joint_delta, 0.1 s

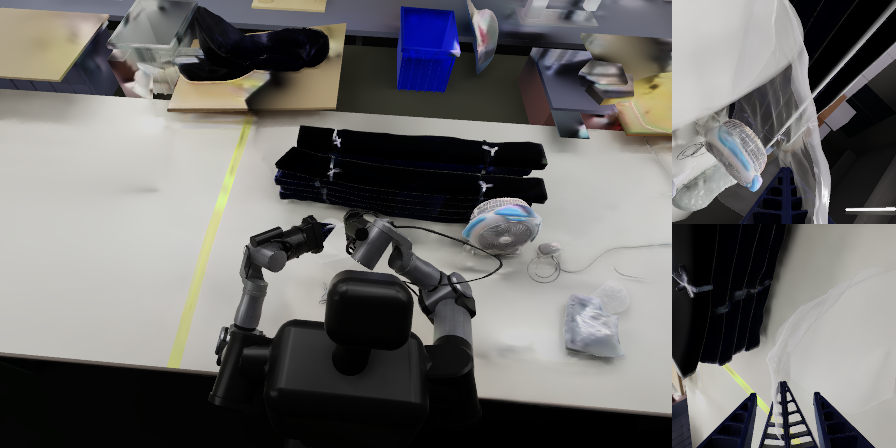R joints -67 -23 33 -111 -31 99 48, 483 26 305, 65 20 -73, -70 -22 -68, 38. L joints -24 19 3 -111 54 63 -15, 511 73 265, 68 -62 -40, 67 31 68, 2. Camera -188 20 1343, 55 3 -84, 8 -100 1

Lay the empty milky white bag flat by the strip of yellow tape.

R481458472444411570519517 L540519508453487495468498
